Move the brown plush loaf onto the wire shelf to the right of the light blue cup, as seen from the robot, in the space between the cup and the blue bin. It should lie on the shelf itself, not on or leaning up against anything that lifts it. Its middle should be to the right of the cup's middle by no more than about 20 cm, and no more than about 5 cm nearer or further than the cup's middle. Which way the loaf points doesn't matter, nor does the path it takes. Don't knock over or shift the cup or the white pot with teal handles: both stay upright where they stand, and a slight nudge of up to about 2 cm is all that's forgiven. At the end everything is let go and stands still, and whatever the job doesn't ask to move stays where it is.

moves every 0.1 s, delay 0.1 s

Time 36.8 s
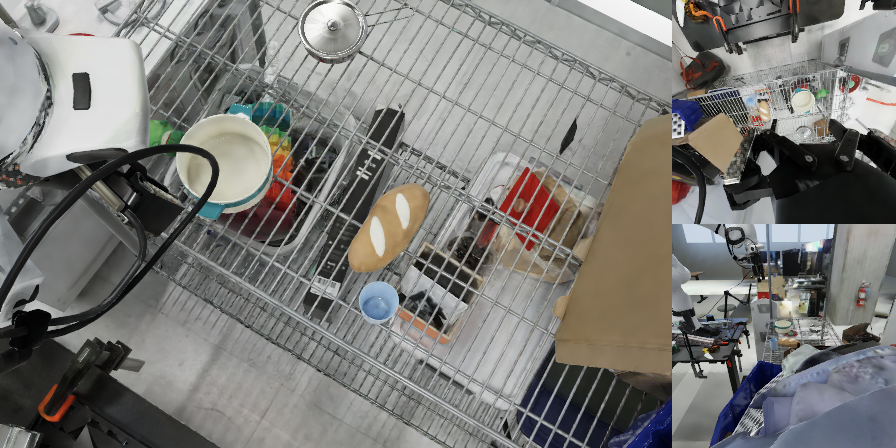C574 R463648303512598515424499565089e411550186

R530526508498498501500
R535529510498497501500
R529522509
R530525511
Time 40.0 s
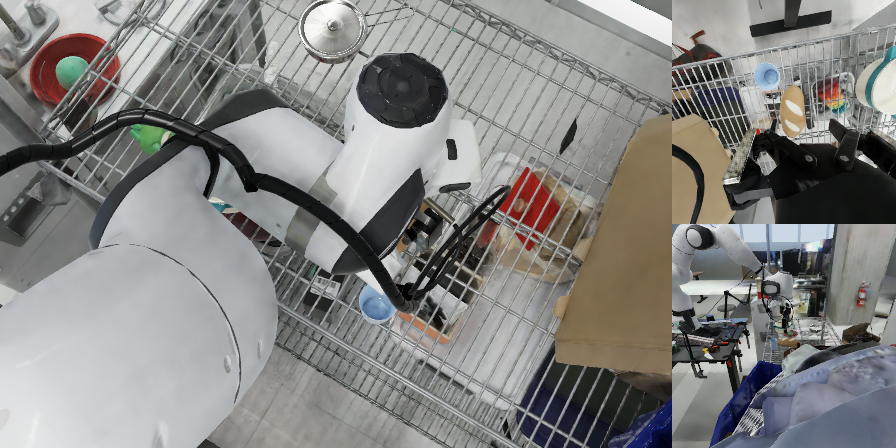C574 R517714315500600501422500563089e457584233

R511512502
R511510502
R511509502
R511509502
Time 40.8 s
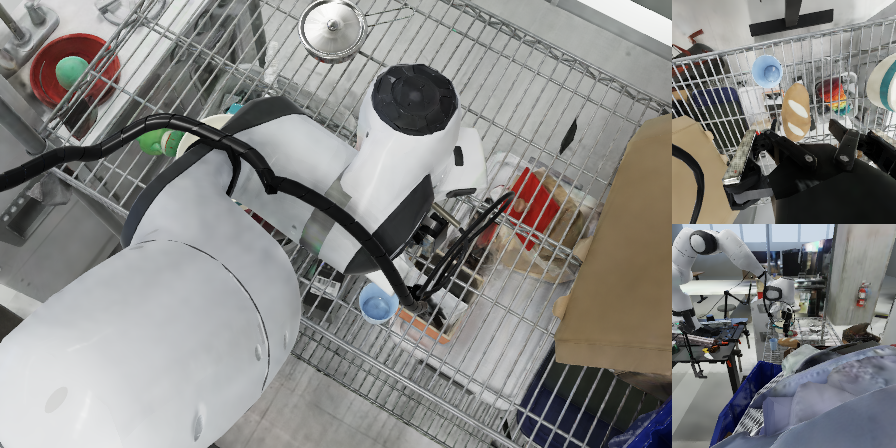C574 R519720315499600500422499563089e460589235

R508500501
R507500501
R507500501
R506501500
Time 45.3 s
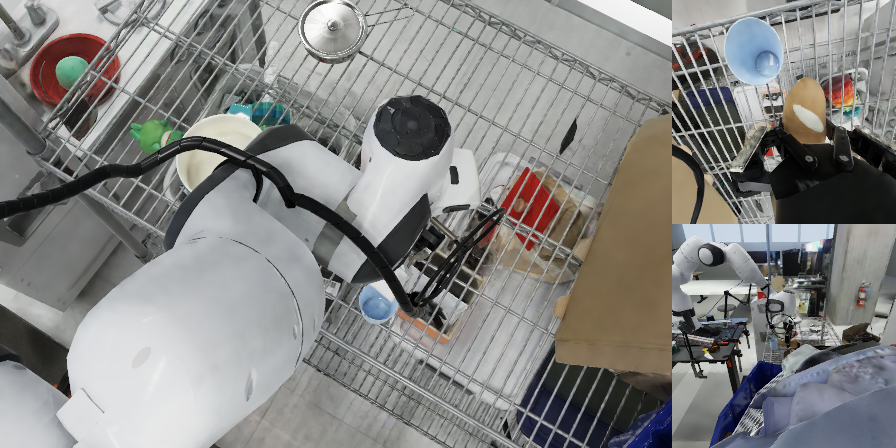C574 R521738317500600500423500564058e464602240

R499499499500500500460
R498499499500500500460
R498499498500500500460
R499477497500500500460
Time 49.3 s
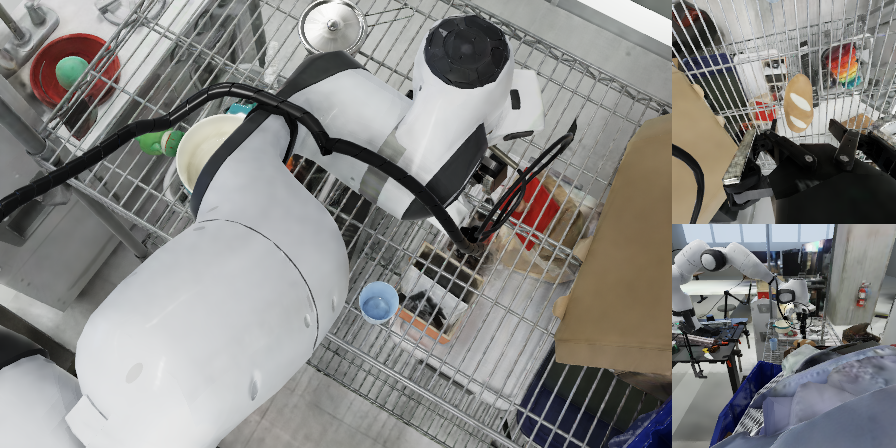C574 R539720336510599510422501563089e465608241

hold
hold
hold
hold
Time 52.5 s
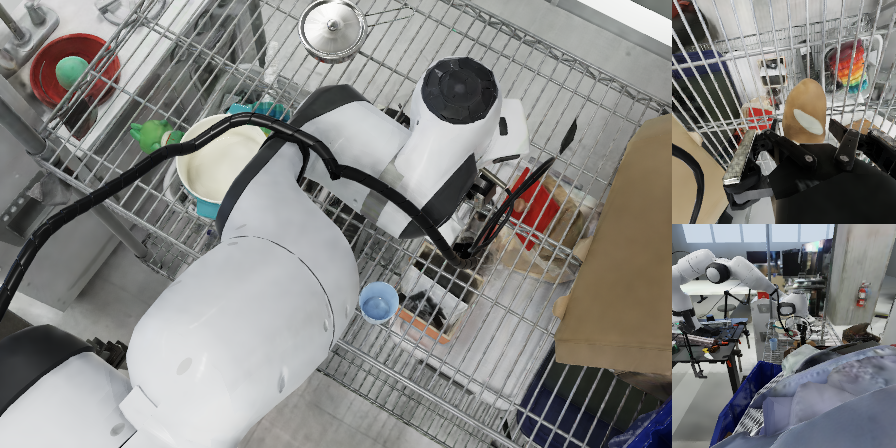C574 R539737336508599511421500561089e467622243

hold
R500499500500500499460
R500499499499500499460
R500500498499500500460
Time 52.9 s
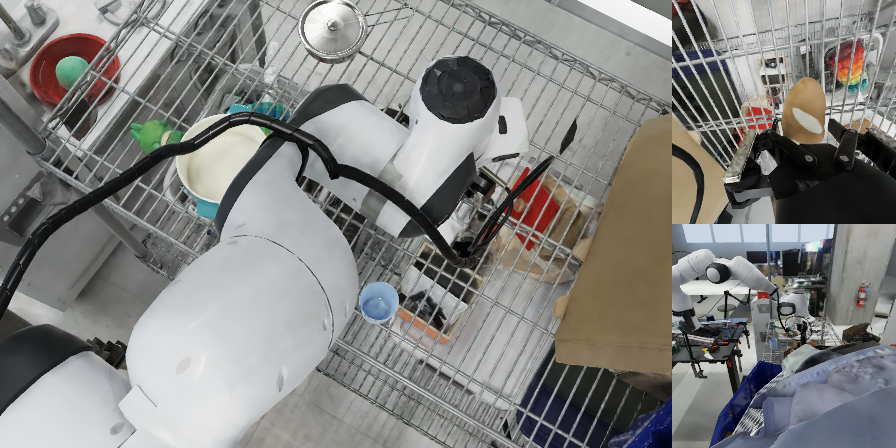C574 R539737337508599512421500561077e467622244

R500500498499500500460
R500500497499500500460
R500499497499500500460
R500500497499500500460
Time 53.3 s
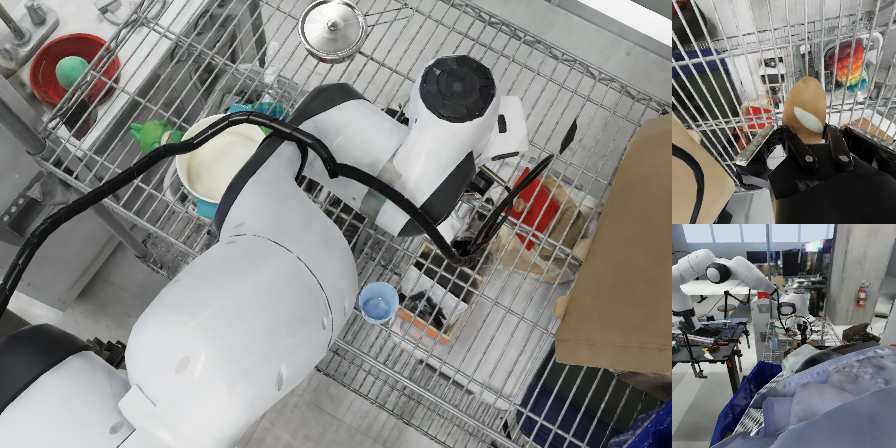C574 R539737337509599512421500561050e467622244

R500500497499500500460
R500478496499500500460
R500456495
R499437489
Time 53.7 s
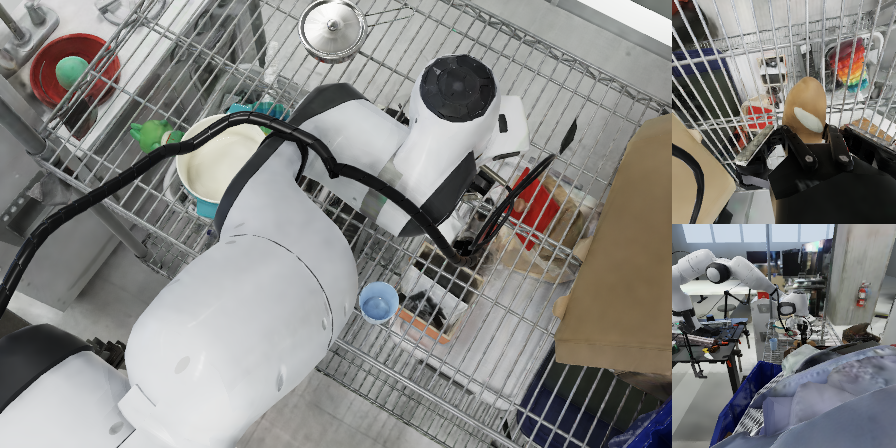C574 R539736337509599512421500561050e467621243

R496424481
R493441480
R490462480498500502490
R488484484498500503490
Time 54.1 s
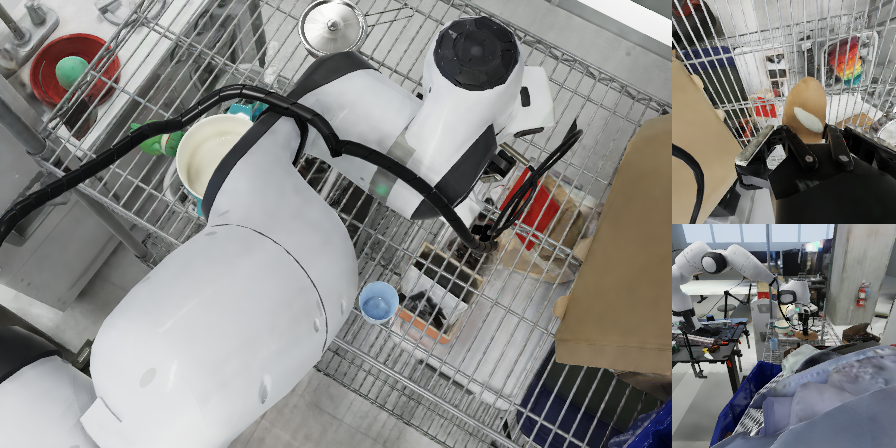C574 R542716336511599512421501562050e466610241

R488497488
R490500491
R493498493
R495494495
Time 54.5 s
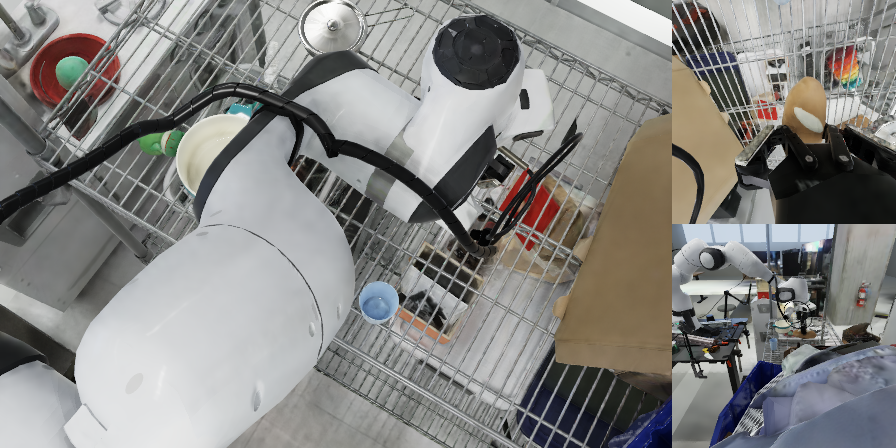C574 R540718333509599510421501561050e465606240

R497492498
R497494500
R497497501
R498500501
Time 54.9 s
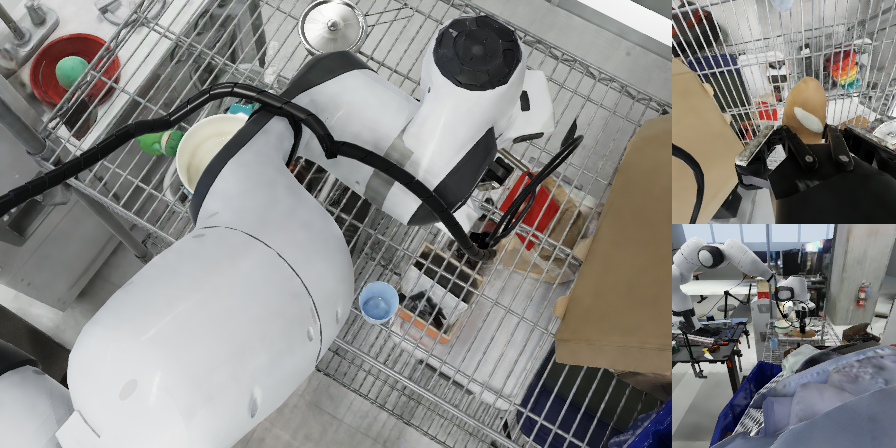C574 R539715333509599510421501562050e465604239

R499502501
R500502501
R501502501
R501501501
R501501501
R501501502
R501501502
R501501502
R501501502
R502495488
R504489474
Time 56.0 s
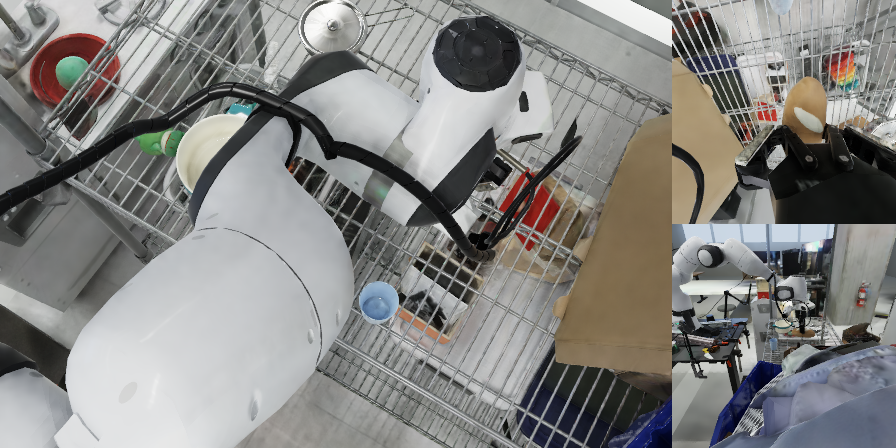C574 R539715332508599510421500561050e465602238

R504483461
R502483467
R499484463
R497488459
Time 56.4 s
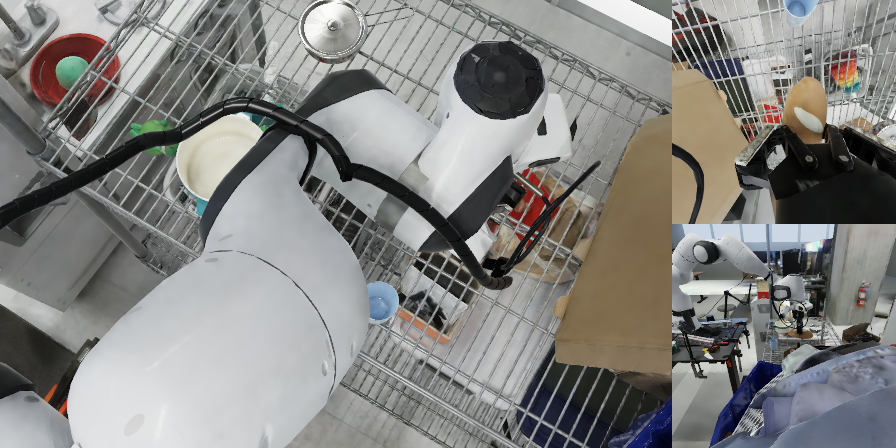C574 R542712323508599510421500562050e466597234

R496491453
R496493462
R496493460
R496493459
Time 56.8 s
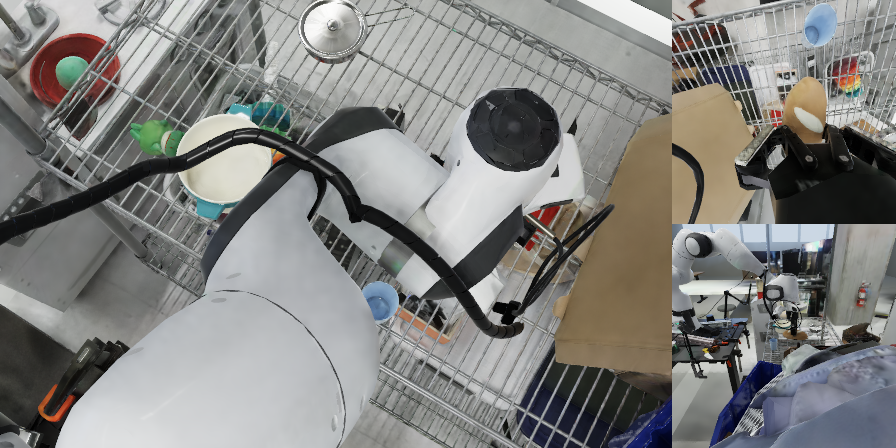C574 R543712312507599509421500561050e467590229

R497494454
R497494464
R497494461
R497494460
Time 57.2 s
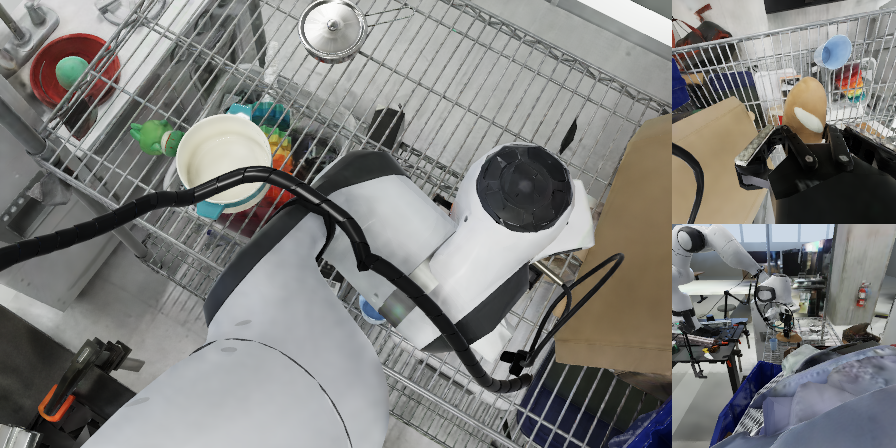C574 R544712300507599509421500561050e467585224

R498494454
R498494464
R498499464502501498490
R498504463
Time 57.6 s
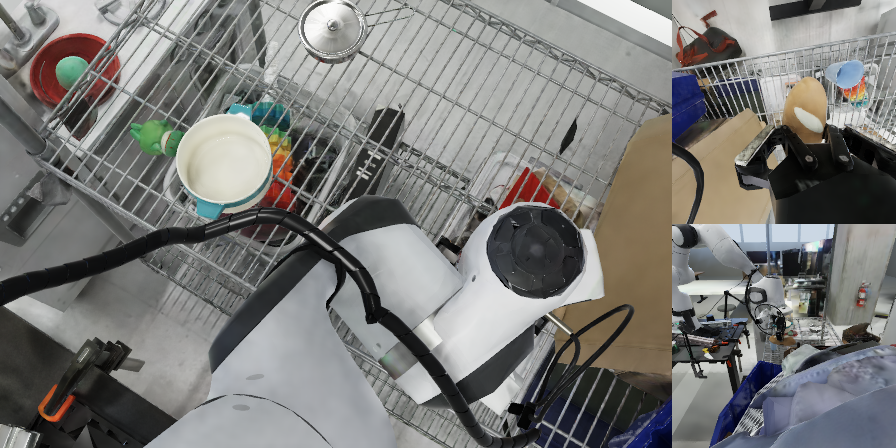C574 R545712289507599509421500562050e467582219

R498510459
R499521464
R499529471
R499533481
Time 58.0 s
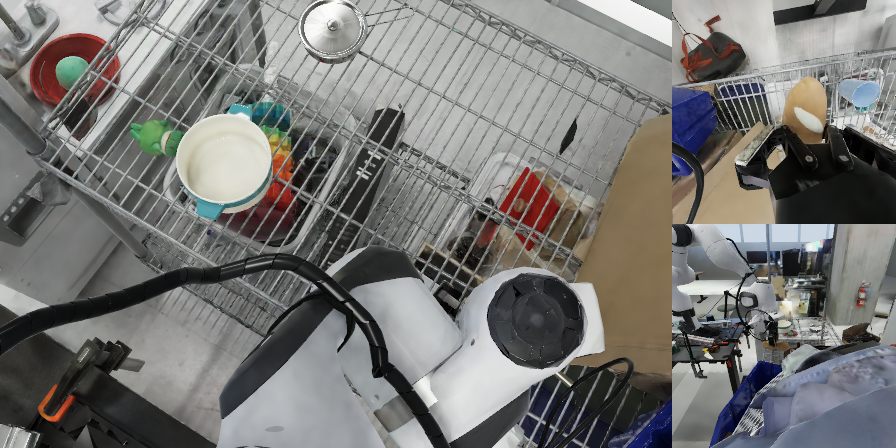C574 R545718277507599509422500562050e469581216

R500528491
R501527498
R503525501
R504523502
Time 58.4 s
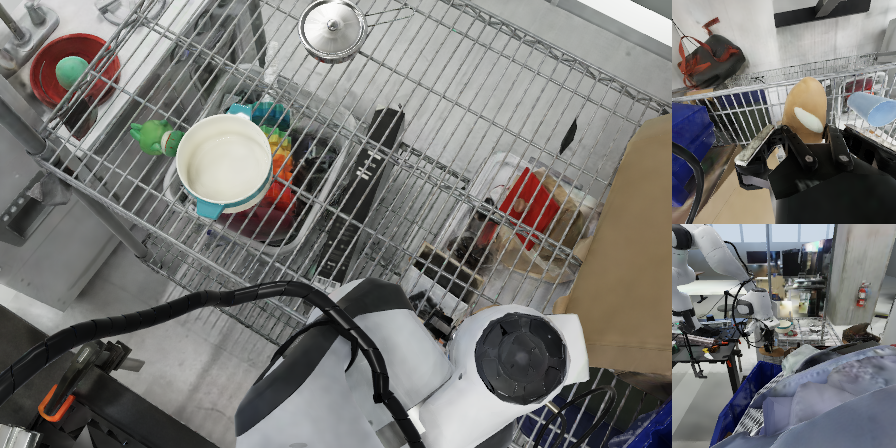C574 R544727274507599510422499562050e471584216

R506521503
R507518503
R509515504
R509513504
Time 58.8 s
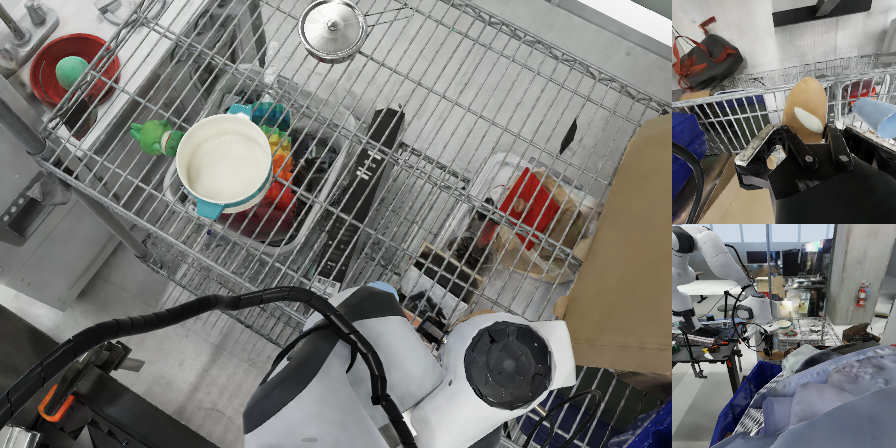C574 R543732274506599510422499562050e473587216

R510512503
R510511503
R509512503
R509509503
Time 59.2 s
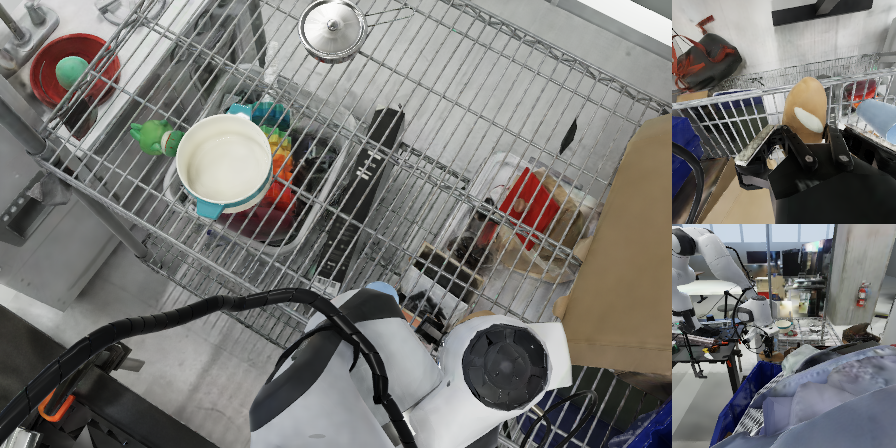C574 R543735274506599510422499562050e474589217

R509506502
R510504502
R510502502500500497490
R509502502
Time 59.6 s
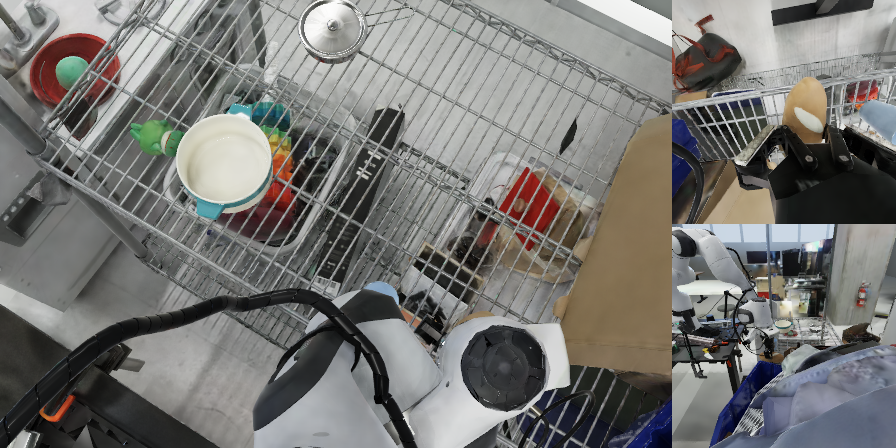C574 R543736274506599510422498562050e475590217

R509502502
R507503502
R505503501
R502502501
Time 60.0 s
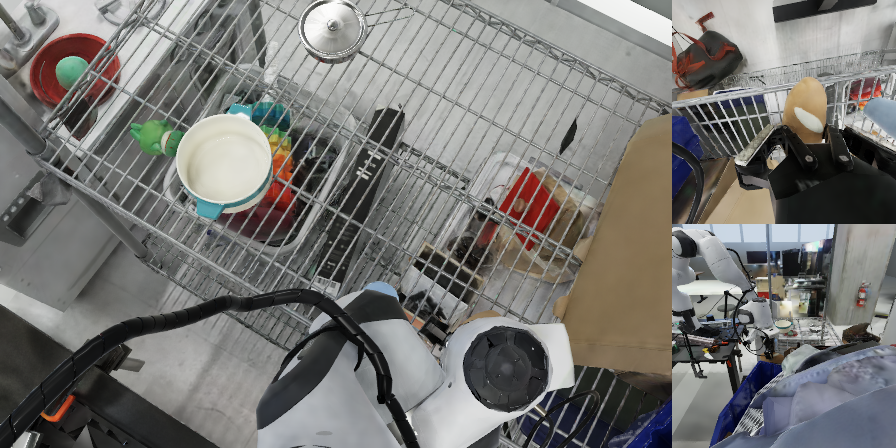C574 R545736274508599511422500562050e475591218

hold
hold
hold
hold
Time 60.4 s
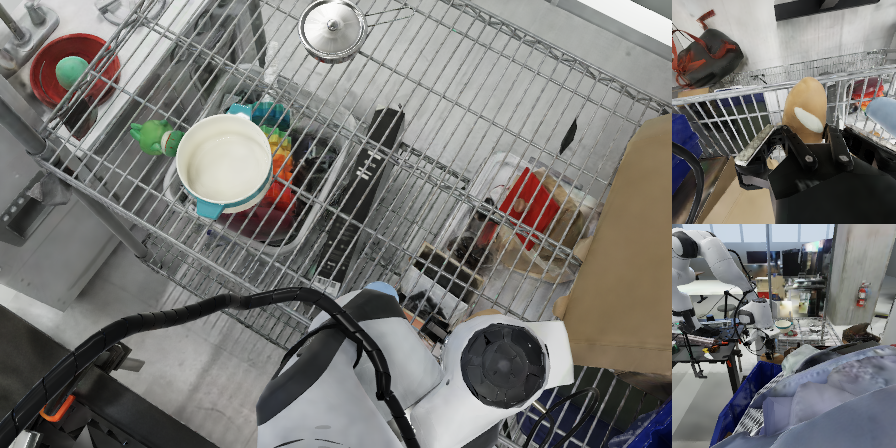C574 R545737275509599511421501562050e475592218

R500499499500501500539
R499499499500501500539
R499498500500501500539
R499497500500501500532
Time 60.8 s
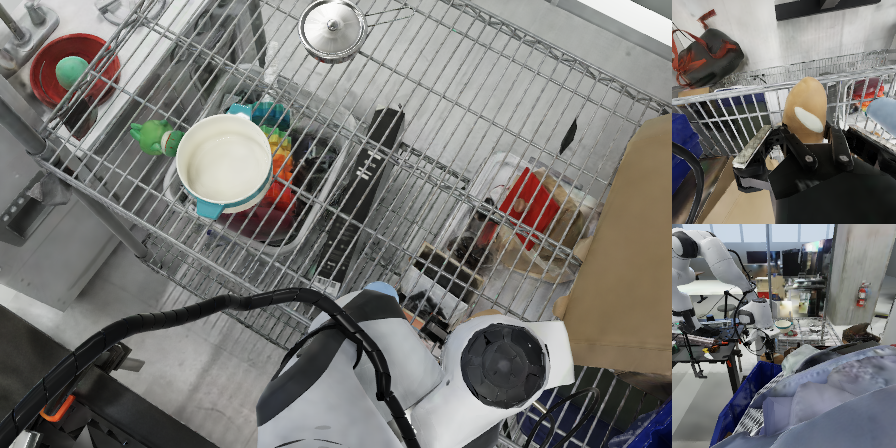C574 R546737275509599510421501562061e475591218

R499487500500501500523
R499477500500501500514
R498453499500500500505
R496432498
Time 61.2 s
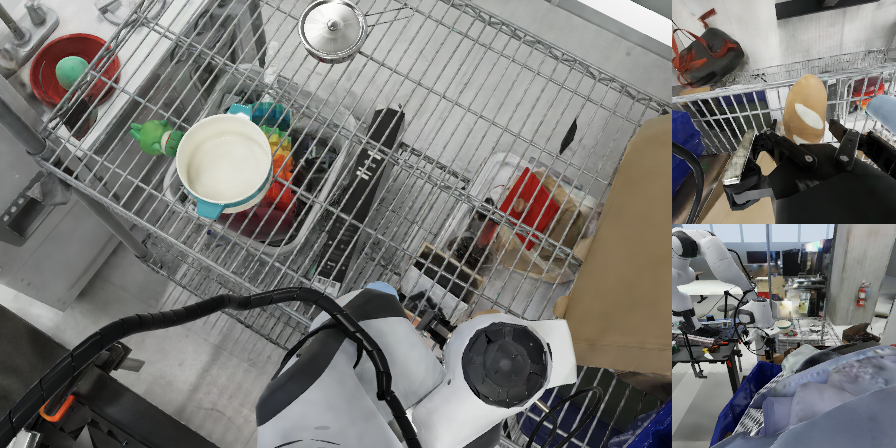C574 R547734276511599511421501562089e473589218

R491416496
R487409493499500503500
R483432491499501504500
R481460490500501504500
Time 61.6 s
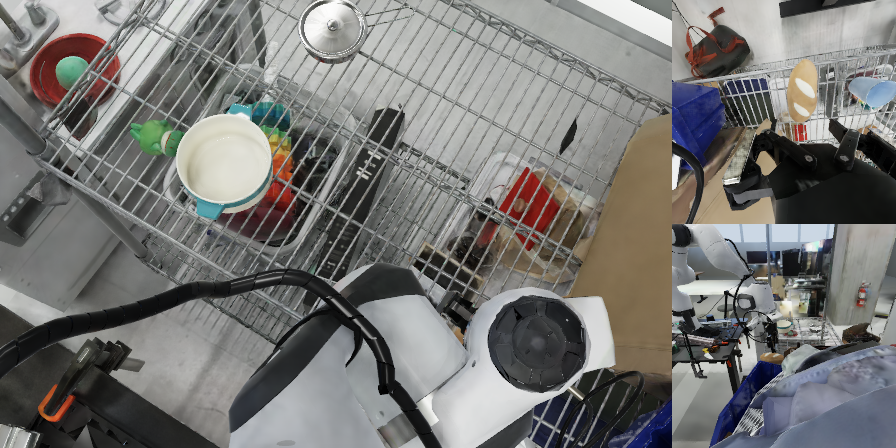C574 R550710277512599511421503561089e468579214

R481485490500501504500
R483499492500501504500
R485502494500501504500
R488500496501501503500
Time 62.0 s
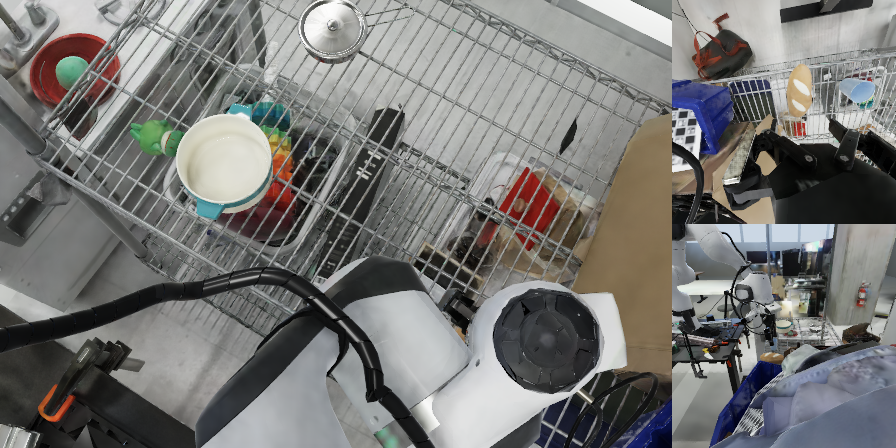C574 R548707275511599510421503561089e464574212

R491497498501501503500
R494495498
R496495499
R498496499
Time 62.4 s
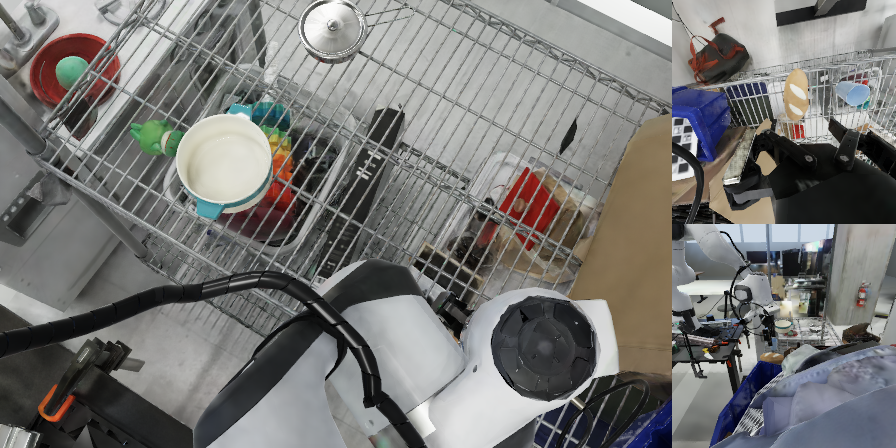C574 R546707275509599511422500563089e464574211

R498498499
hold
hold
hold
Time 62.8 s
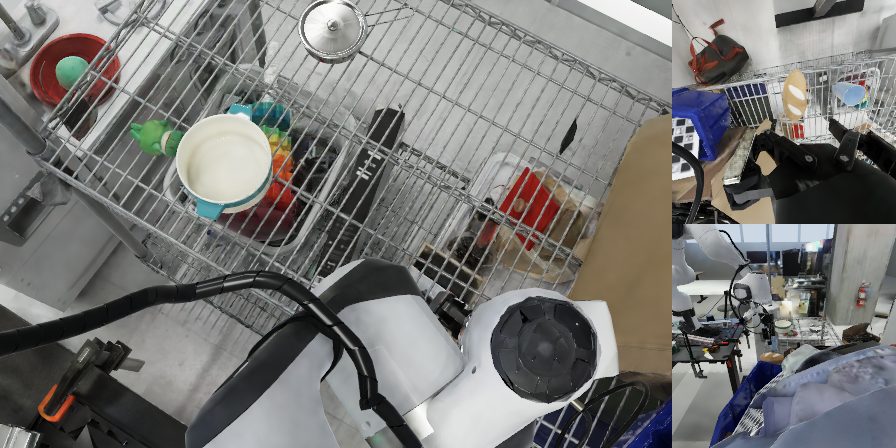C574 R545706274509599511422500563089e463573211

hold
R502501501
R502501501
R502501501
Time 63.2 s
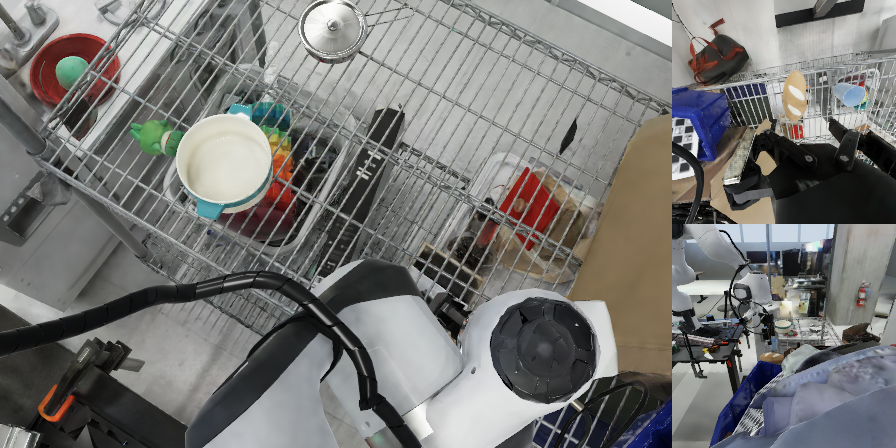C574 R545706274509599511422500562089e463573211

R502501501
R502501501
R502501501
R502501501
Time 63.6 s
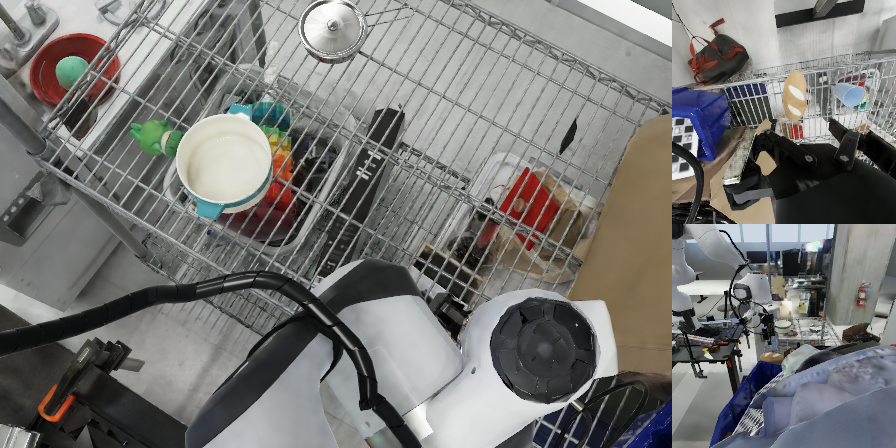C574 R545706274509599511422500562089e463573211

R502501501
R502501501
R502501501
R502501501
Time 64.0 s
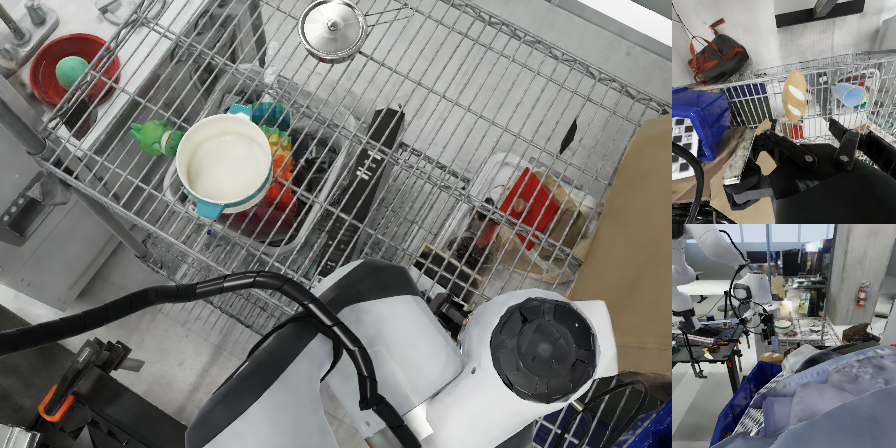C574 R545706274509599511422500562089e463573211

R502501501
R502501501
hold
hold
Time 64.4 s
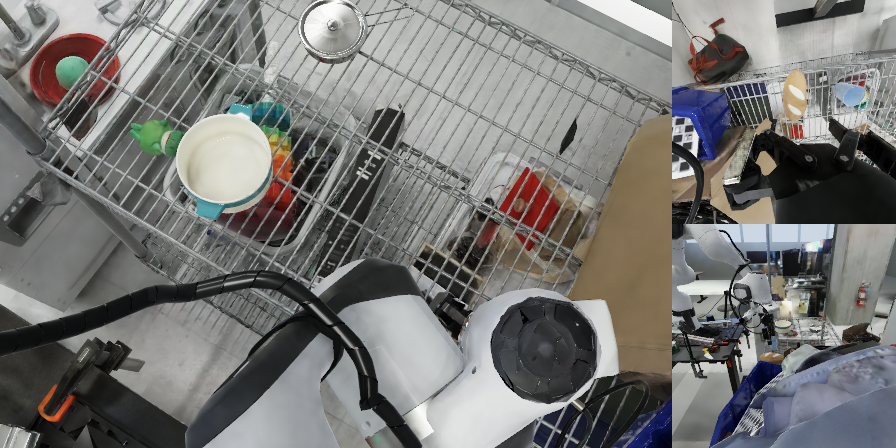C574 R545706275509599511422500562089e463573211

done
